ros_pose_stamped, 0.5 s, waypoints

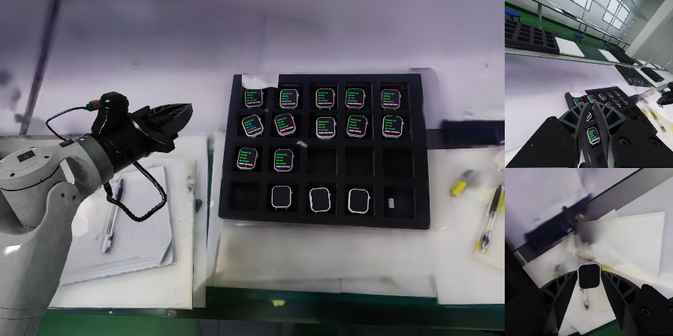R 324 -366 78, 0 0 -100, -47 -88 0, 37. L 413 209 188, 64 -59 -49, -43 -80 41, 17. Camera 137 -2 846, 26 14 -96, 3 -99 -14
right_pose: {position: {x: 0.3242, y: -0.3665, z: 0.0783}, orientation: {x: 0.970, y: -0.245, z: 0.000, w: 0.001}}
right_gripper: {position: 0.0374}
left_pose: {position: {x: 0.4133, y: 0.2095, z: 0.1884}, orientation: {x: 0.856, y: -0.110, z: 0.411, w: 0.294}}
left_gripper: {position: 0.0170}

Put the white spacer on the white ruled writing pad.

right_pose: {position: {x: 0.3243, y: -0.3665, z: 0.0784}, orientation: {x: 0.970, y: -0.244, z: 0.000, w: 0.001}}
right_gripper: {position: 0.0304}
left_pose: {position: {x: 0.3708, y: 0.1769, z: 0.1091}, orientation: {x: 0.927, y: -0.121, z: 0.241, w: 0.261}}
left_gripper: {position: 0.0169}
